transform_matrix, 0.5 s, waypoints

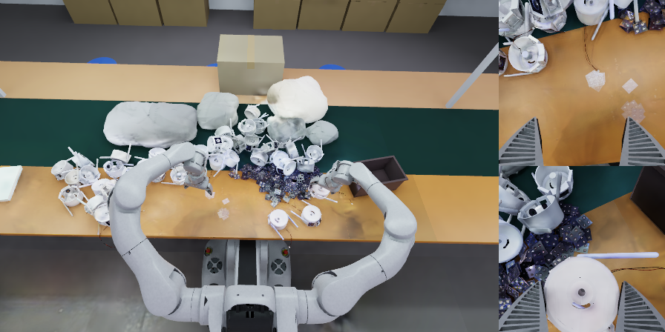R 599 -376 140, 31 2 -95, -38 -91 -14, 109. L 541 250 191, 14 11 -98, -18 -98 -13, 118. Camera -92 16 1373, 55 -1 -83, 1 -100 2
right matrix: 0.871 -0.380 0.313 0.599 -0.406 -0.914 0.021 -0.376 0.278 -0.145 -0.950 0.140; gripper: 0.109
left matrix: 0.973 -0.179 0.144 0.541 -0.195 -0.975 0.106 0.250 0.122 -0.132 -0.984 0.191; gripper: 0.118

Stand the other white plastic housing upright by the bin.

right matrix: 0.872 -0.406 0.274 0.601 -0.425 -0.905 0.008 -0.444 0.245 -0.123 -0.962 0.110; gripper: 0.068
left matrix: 0.973 -0.179 0.145 0.541 -0.195 -0.975 0.106 0.250 0.123 -0.131 -0.984 0.191; gripper: 0.120
